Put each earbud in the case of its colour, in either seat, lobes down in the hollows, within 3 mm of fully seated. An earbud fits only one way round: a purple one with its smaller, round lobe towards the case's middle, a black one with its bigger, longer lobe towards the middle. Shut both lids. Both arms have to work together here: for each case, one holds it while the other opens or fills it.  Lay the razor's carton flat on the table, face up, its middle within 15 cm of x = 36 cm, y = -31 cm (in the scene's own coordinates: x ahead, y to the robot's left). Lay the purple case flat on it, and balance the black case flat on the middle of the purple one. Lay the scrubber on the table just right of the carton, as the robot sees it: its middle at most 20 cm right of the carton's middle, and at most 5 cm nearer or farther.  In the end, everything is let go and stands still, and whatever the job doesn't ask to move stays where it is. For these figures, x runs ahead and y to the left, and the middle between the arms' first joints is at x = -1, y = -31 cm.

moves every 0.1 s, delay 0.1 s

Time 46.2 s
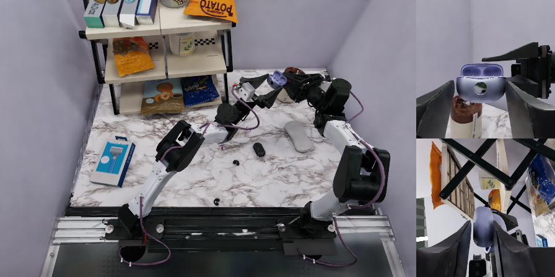C560 R570669409449505586485598486028 L562667404567440544555499417063

R501500498498500509500 L502501499
R501499498500500507500 L502500499
R501499498500500506523
R501498498501500505523 L502500499
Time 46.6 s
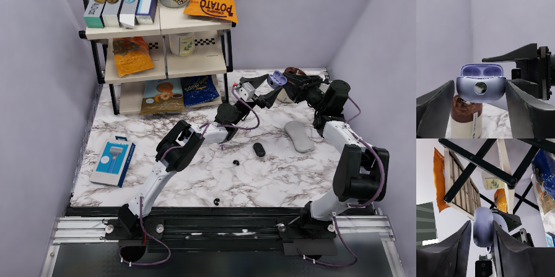C560 R571669409449505586480597483032 L562667404567441545555499417063

R501499498501500503518
R500504498 L499496498
R500505499 L499496499
R500505499 L498496499
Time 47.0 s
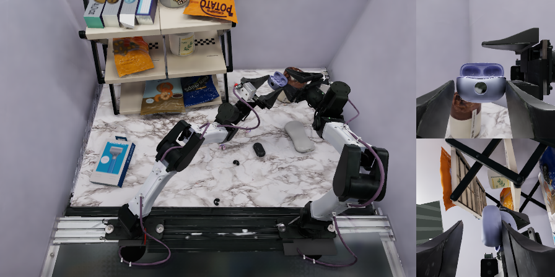C560 R571667409449501586477596485050 L563669404568442545554499416063

R500505500 L498495499
R500505500 L498495499
R500505500 L498496500
R500505500 L498495499
R500505500 L498496499
R500505500 L498496499
R500505500 L498496499
R500505500 L498496499
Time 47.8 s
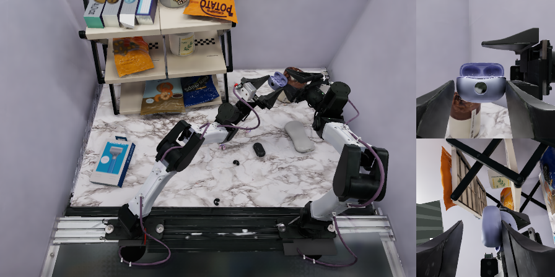C560 R571667409449501586477596485050 L563668404568442544554499416063

R500504500 L498496500
R500504500 L498497501
R500503500 L498498501
L498499501
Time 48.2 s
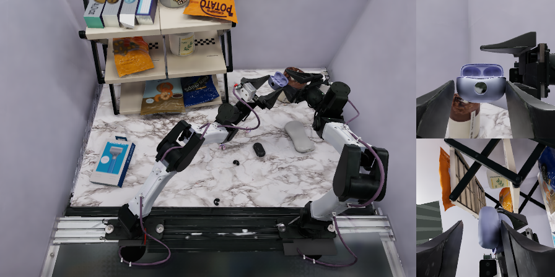C560 R571668409449502586477596484050 L563668404568441544554499416063

L499499501
hold
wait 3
R505500491
R510500483
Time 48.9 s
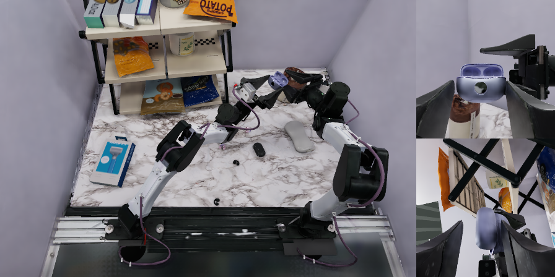C560 R571669409449503586477596484050 L563667403568441544554500416063

R518498471
R521488461503500500500
R513481468505499500500
R506490475504495496500 L495498500499498500490
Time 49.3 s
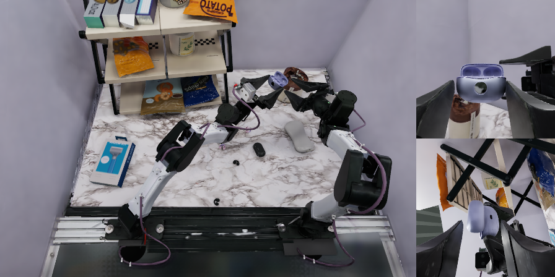C560 R579672400452505588476595482050 L563667403568441544554500416063

R502504483500492492500 L489496499499496499490
R499523489496489488494 L482493496497494499490
R497532494494488484494 L475489494496492499490
R487536501493486481494 L469478490497490498490
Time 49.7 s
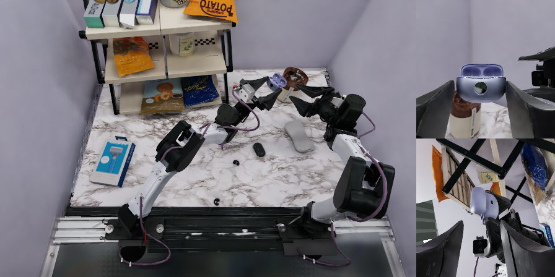C560 R580677396446511584485596478044 L561672404568445548556497417063

R481537507493485480500 L464464487499488496490
R482526506495488483500 L470466488501490496490
R477526505495487483500 L470470487500490497490
R474526506494487482500 L470477486499489498490
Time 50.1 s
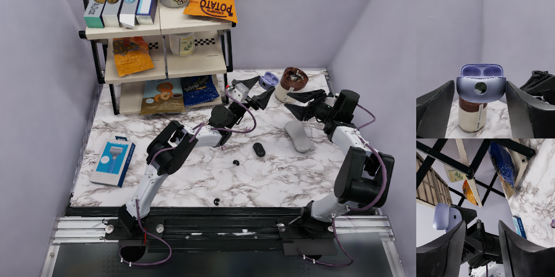C560 R576688398440528575504595468043 L553663401561443554563494422063

R478520509496489484500 L474487487498490500490
R476524509494490483500 L470482485498489500490
R475528508493490482500 L467479483498488500490
R478521508495492484500 L470484485498490500490
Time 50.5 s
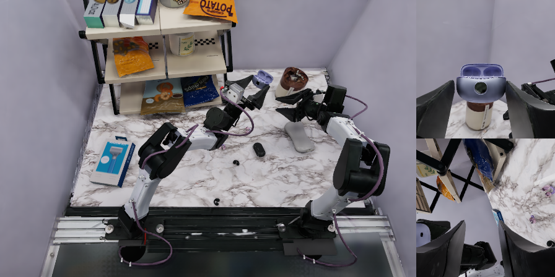C560 R568697400436542565522590463043 L545661398556445562569491429063

R475523507494491482500 L467482483497489500490
R474524505492491480500 L465485482496488502490
R479517506494493483500 L471494485496490503490
R475518503493492482500 L468491482496489503490
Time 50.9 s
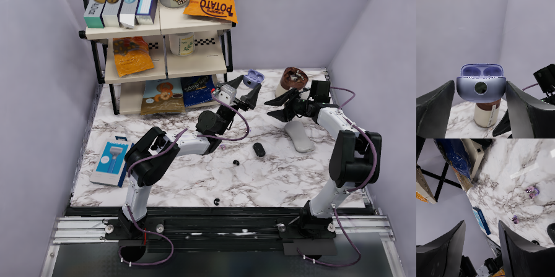C560 R560704402438556554540583460043 L536655393550446568576489436063

R475521499492492481500 L465491481496488504490
R480516501493493484500 L471500484495489505490
R476517498493492483500 L468497482496488505490
R476518494492492481500 L465497481496488505490
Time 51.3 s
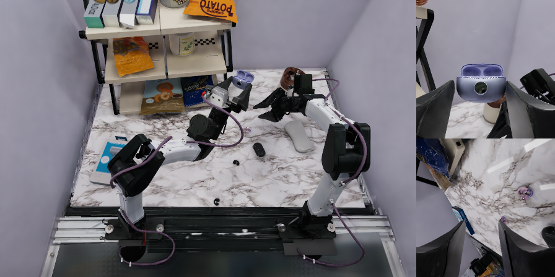C560 R552711401442569544555573458043 L527649389542446573581487443063

R480513496493494483500 L470507483495489507490
R476513493493493482500 L467505481495489507490
R476515489492493480500 L465504479495488507490
R481512491493494483500 L470510482494489508490
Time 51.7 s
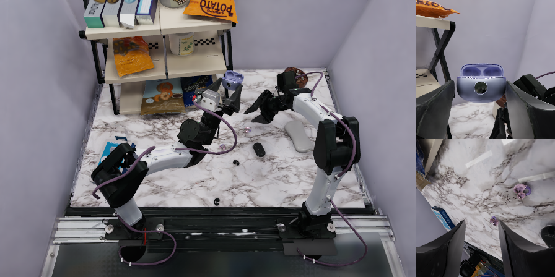C560 R545716399451580534569560458043 L518647383536450579587487452063

R477513487492493481500 L467510480495488508490
R477514483491493480500 L465513479495487509490
R483510487493495482500 L472519483494489509490
R479511481492494480500 L469520482494488510490
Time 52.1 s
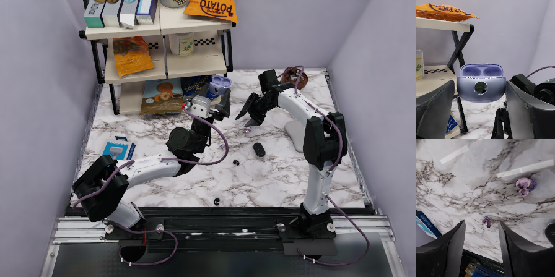C560 R536721396462589523581545461043 L508645376529453583592488462063

R479513477491493478500 L467521481494488510490
R485509483493495482500 L474524485494490511490
R484510478493495481500 L474525485494490511490
R488509476493496481500 L477526487495490511490
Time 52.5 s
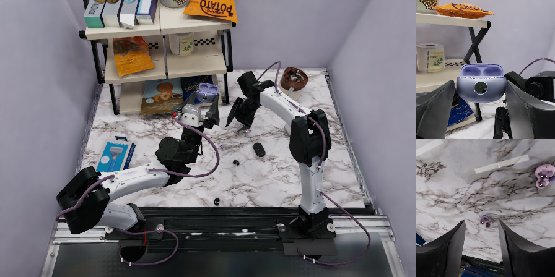C560 R527726390474596513590529467043 L499645371522455587595490470063

R487506479494496481500 L478533487494490512490
R492503486496499486500 L485527491495492510490
R494502484496500487500 L487523493495493509490
R498501485496501488500 L488521493496494508490
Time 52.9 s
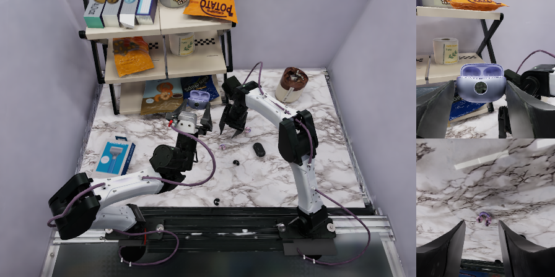C560 R522729385486599507595516472043 L494650368517459590597494478063

R496500488497501489500 L488522492496495508490
R496500490498501490500 L489521493497496508490
R495500489498501490500 L490519494497496508490
R495499489498501491500 L492518495497497508490
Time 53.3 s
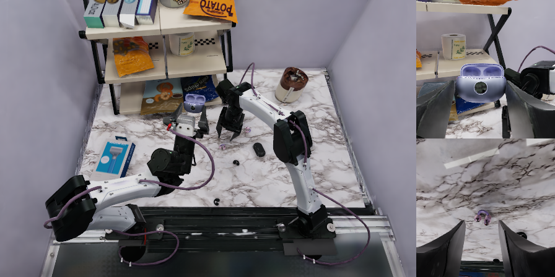C560 R521730383492600505596509474043 L491652366515462591598496483063

R496498491498501491500 L493518494497497507490
R497498491498501492500 L493518494497498507490
R498498492499501492500 L495519495497498507490
R500497493499502493500 L496517496498499507490
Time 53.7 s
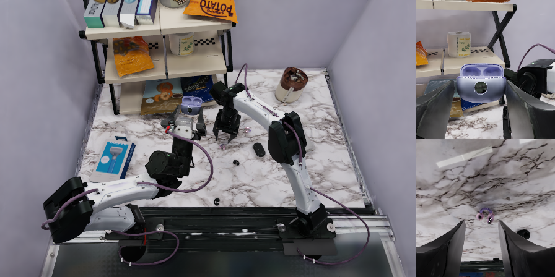C560 R519731381496600502597504476043 L489653365513463592599497485063

R501496495500502494500 L498516497498499507490
R502495497500503495500 L500515498498500506490
R502495498501503496500 L500514498499500506490
R501495498501503496500 L500513498499500505490
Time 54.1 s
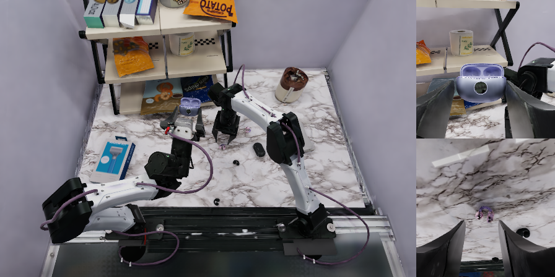C560 R519732380498600502597502476043 L488654365512463592599498486063

R501495498501503496500 L500513498499500505490
R500495499501502497500 L501511498499501504490
R500496499 L501506498
L500502499
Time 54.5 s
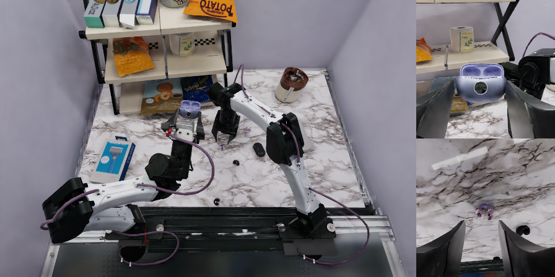C560 R519730380501600503597500474043 L488657364513465593599502486063

R502501499
hold
hold
hold
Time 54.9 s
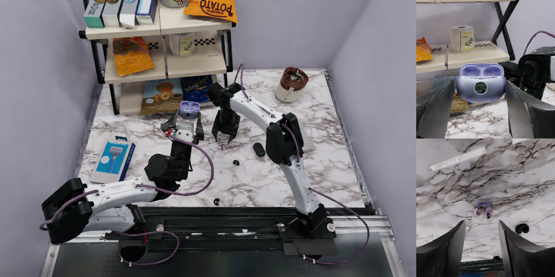C560 R519730380502600503596499473043 L488657364513465593599502486063

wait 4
R499507497
R499511494
R499512493
R498512495
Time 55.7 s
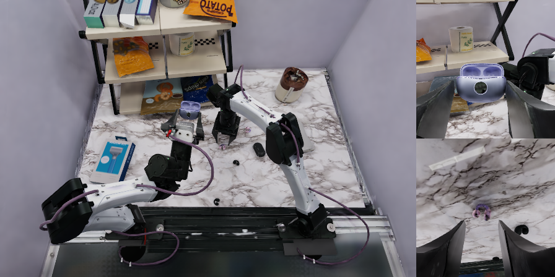C560 R520733378504600500596497474043 L488657364514465592599502486063

R495507499
R495506501
R497507500
R497508499
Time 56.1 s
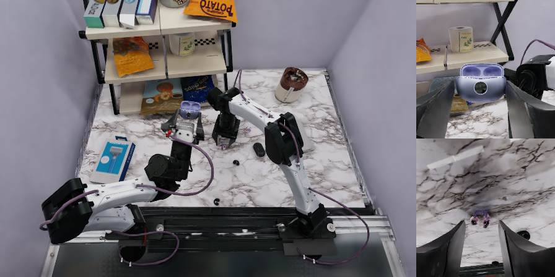C560 R520735378503600501596498474043 L488657364514465592599502486063

R498508498
R498507498
R498506499
R498504499
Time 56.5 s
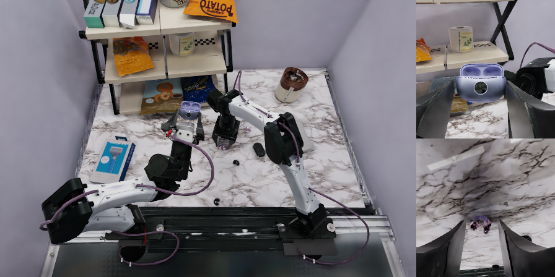C560 R520738378503600501596498474043 L488657364514465592599502486063

R498502499
R499502498
R499502497
R499502497
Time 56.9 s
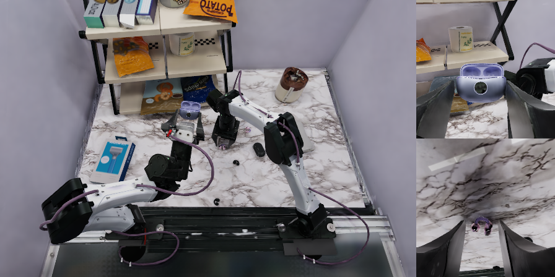C560 R520738378502600502596498474043 L488657364514465592599502486063

R499501497
R498499498
R498499498
R498499498
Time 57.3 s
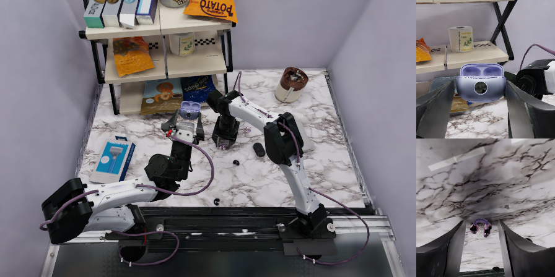C560 R520738378502600502596498474043 L488657364514465592599502486063

R499499499
R499499499
R499499499
R499499499
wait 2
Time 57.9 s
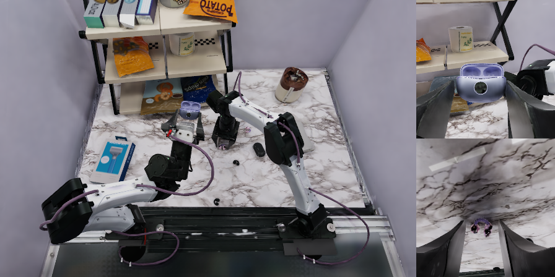C560 R519738378502600502596499474043 L488657364514465592599502486063

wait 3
R500498498
R499498497
R499498497
R499500498
R500500498499500500495
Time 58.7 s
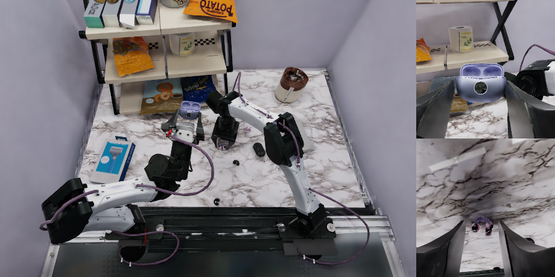C560 R519738377502600502596499474043 L488657364514465592599502486063

R501499499499500500495
R501499499499500500492
R502499500500500500492
R502499500500500500492
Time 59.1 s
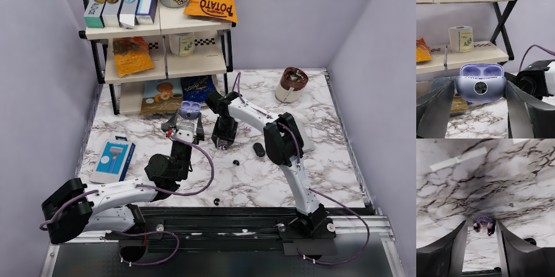C560 R518738377501600502597500474033 L488657364514465592599502486063

R502499500500500499492
R502499501500500499492
R502499501500500499492
R502499501500500499492
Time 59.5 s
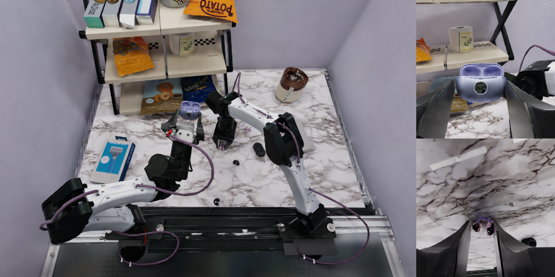C560 R518738377501600502597499474028 L488657364514465592599502486063

R502499501500500499495
R502499501500500500495
R501499501500500500506
hold
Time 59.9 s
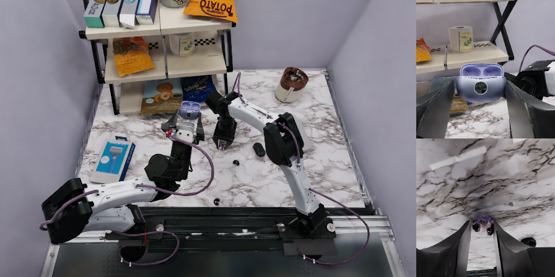C560 R518738377501600502597499474028 L488657364514465592599502486063

hold
hold
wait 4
R499494501 L503507495499502500490
R499487501 L506514489498505500490
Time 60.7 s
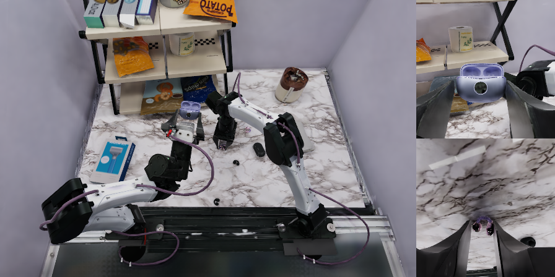C560 R519738377502600502597499474028 L488658364515465593599503485063

R499476501 L513522484497508500490
R499466502 L518524482496511499490
R504458509504499501500 L524521487496510498490
R510455513506497501500 L528518492496509497490
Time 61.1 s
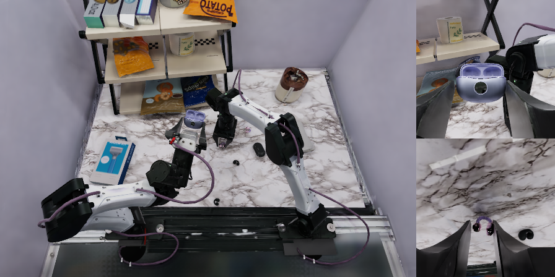C560 R518732378501600502597499474028 L493666359524469592597504476063

R516452517508496501500 L533516496496509497490
R516458515508497501500 L526512498497507497490
R518455519510496502500 L529506499498506496490
R518454521512495502500 L534501500498506495490
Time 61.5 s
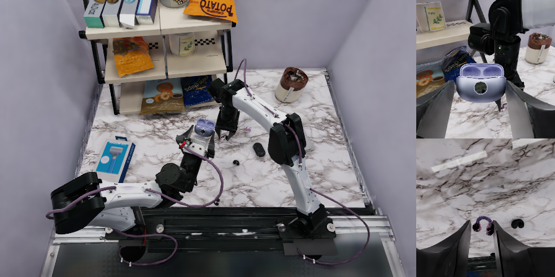C560 R521723382501600507597501476028 L501674358531475592595506470063

R519451525515494503500 L543501501498507495490
R516457522513495503500 L537495501499506494490
R517455522515495502500 L538493502500505492490
R517453523517494501500 L540492502500504492490
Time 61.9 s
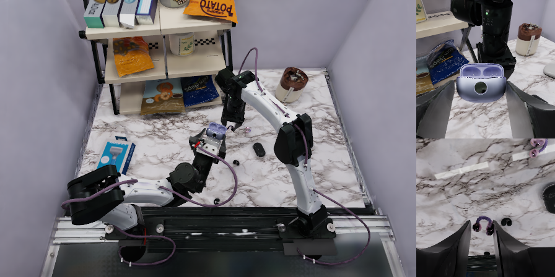C560 R526713387499599516598505480028 L511679358536480591593507465063

R518450523518494501500 L548494503500504492490
R515455520516495501500 L539493502500503493490
R517451519518496501500 L537493504500501492490
R520450517519497500500 L538492506500500492490
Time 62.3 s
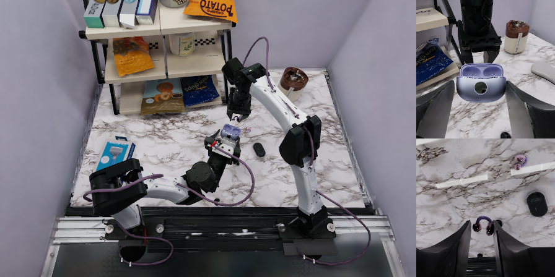C560 R531703391498596528599506485028 L523682359540482590592506461063

R523447516520497499500 L545493508501499492490
R519455515518497500500 L536494506500498493490
R521457514518498499500 L534495510501496494490
R521459513519499498500 L533493514502494493490
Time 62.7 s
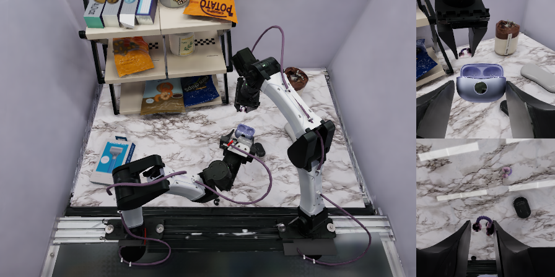C560 R537690393498591541599508489028 L535685361540482590591505460063

R524457512520500497500 L539492520503493493490
R520462512518500497500 L531495516502494495490
R523459511518501497500 L527492520503492496490
R525460510518502497500 L525486526505490496490
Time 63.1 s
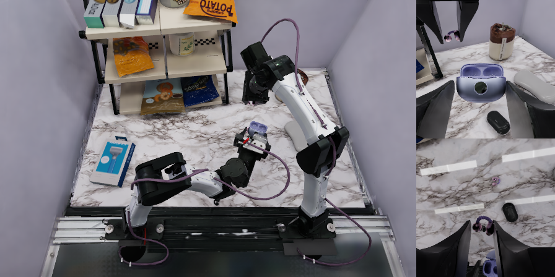C560 R542679393500585553599506491028 L547686365537480591593503463063

R529459509519503496500 L530484532506489496490
R525464508517503497500 L522489528505490497490
R527464508517503497500 L516490532505489499490
R530467507517504497500 L515486536505488498490
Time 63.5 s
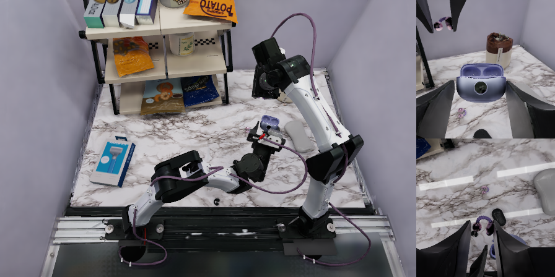C560 R550670393504578562599504489028 L557685371531475592595503469063

R534470506516504496500 L520481542506487498490
R528473507515504496500 L515486535505489499490
R529476509516504496500 L512487535505489501490
R529483510515504496500 L510487533505489502490
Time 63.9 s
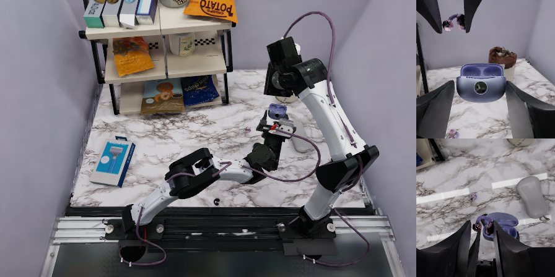C560 R559664391509571569599501486028 L565680381522468592597501477063

R526489511513504497500 L508486530505490502490
R521495515511503499500 L502492522502492503490
R513500518510502500500 L497498513500494504490
R509507519508501500500 L496498508500496503490
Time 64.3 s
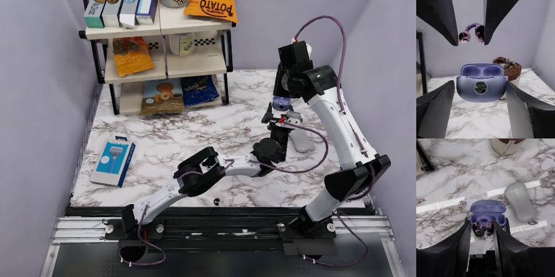C560 R567665391514568572598498483028 L568678387517465592598502482063

R506507518507500501500 L497497507500496501490
R502500516508499502500 L497497507500497500490
R501496514508499502500 L497497507500497500490
R500494513509499503500 L497499506
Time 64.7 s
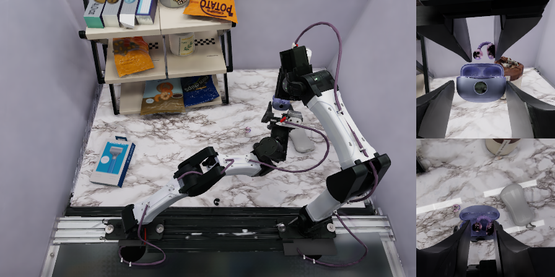C560 R569670393516568572598496482028 L568677387517465592599502483063

R501496513508499503500 L497501505
R502499512507499503500 L498502504
R501499513507499503500 L499502501
R500498512506498503500
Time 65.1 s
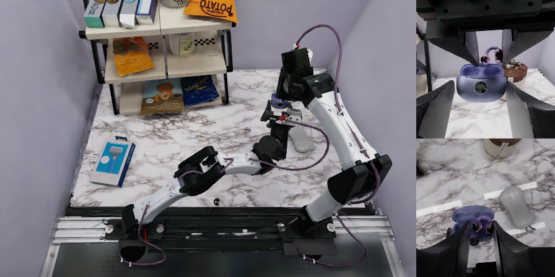C560 R571672394517567572598496481028 L567677389515465593599503486063

R498495511507498503500
R498492510507498503500 L501498499
R497492509506498503500
R497492509506498503500
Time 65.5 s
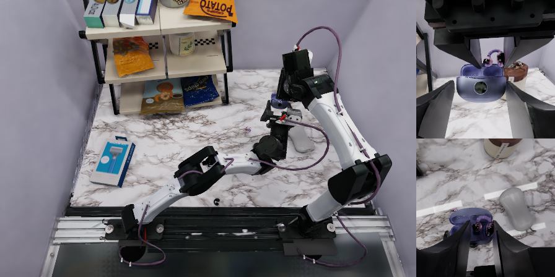C560 R571672395516567573598497482028 L567677389515465593599503486063

R497492508506499502500
R497492508506499502500
R498492507506499502500
R498494506504499502500
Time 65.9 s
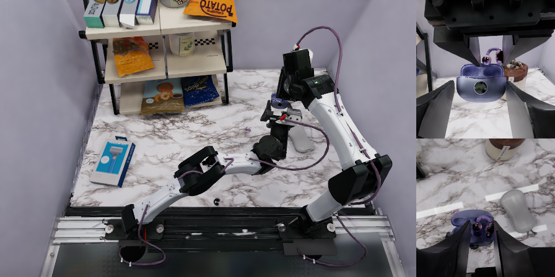C560 R571671396515565575598498482028 L567677389515465593599503486063

R499496504503500501500
R499498503
hold
hold
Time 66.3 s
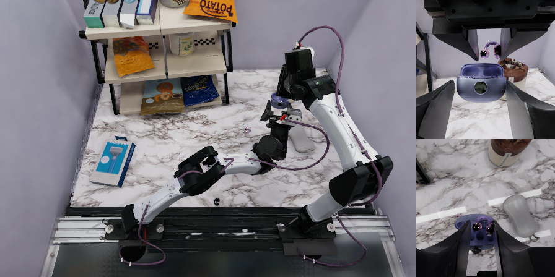C560 R570670397514563577598500482028 L567677389515465593599503486063

R500502499
R500502499
R500502499
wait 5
R494488494
R488473489
R487468488
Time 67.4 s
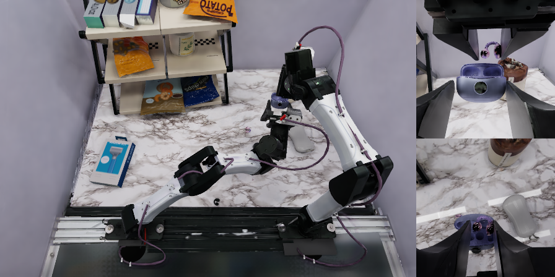C560 R570669396514563576598499483028 L567677389515465593599503486063

R487469491
R499496496498503499500
R506517501496503498500
R508525505496503499500
